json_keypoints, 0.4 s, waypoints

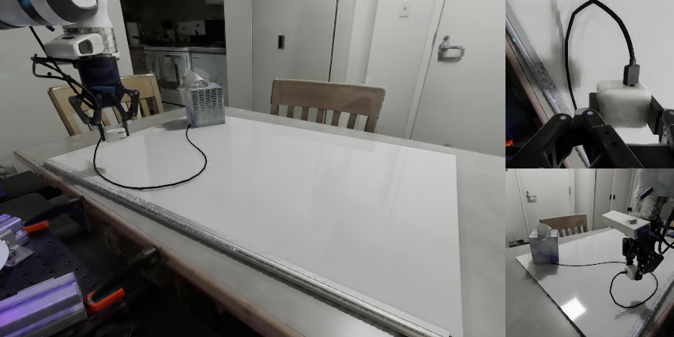R 337 194 95, 1 1 -100, 93 -36 1, 45. Camera 35 -431 302, 72 54 -44, 60 -80 -1
{"arm": {"points": [336.2, 193.3, 214.7, 306.7, 206.1, 94.5, 367.9, 182.7, 94.9]}}

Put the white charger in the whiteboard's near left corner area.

{"arm": {"points": [346.1, 248.4, 179.7, 334.0, 253.4, 59.8, 357.3, 243.4, 59.7]}}
